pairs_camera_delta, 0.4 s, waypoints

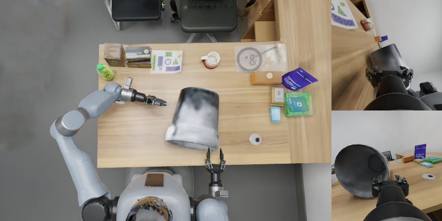R 263 208 1186, 5 -93 36, 97 13 18, 64. L 6 -35 1192, 97 24 3, -1 18 -98, 103. Camera 2089, 0 -11 -99

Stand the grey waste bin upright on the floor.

R: position x=+4 y=-27 z=+4 rotation rx=+0.7 ry=-0.5 rz=+0.7 grip=-4 | L: position x=+0 y=+0 z=+0 rotation rx=+0.0 ry=-0.1 rz=+0.0
